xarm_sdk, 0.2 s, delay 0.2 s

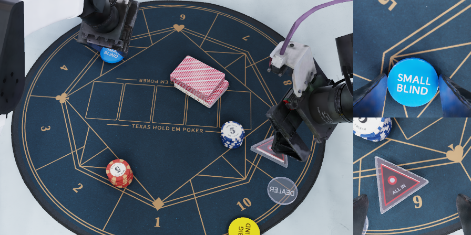R 312 -160 61, 38 56 -73, 83 -55 1, 86. L 523 171 19, 50 -12 -86, -25 -97 -1, 49. Camera -127 16 731, 56 2 -83, 4 -100 0
right.set_servo_cartesian([312.2, -159.6, 61.5, 179.5, -42.8, 56.9])
right.set_gripper_position(850)
left.set_servo_cartesian([523.4, 171.4, 19.1, -179.3, -31.1, -14.8])
left.set_gripper_position(483)

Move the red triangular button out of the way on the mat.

right.set_servo_cartesian([308.6, -152.6, 57.5, 180.4, -43.9, 58.3])
left.set_servo_cartesian([534.3, 169.0, 21.6, -179.2, -34.5, -14.8])
left.set_gripper_position(73)
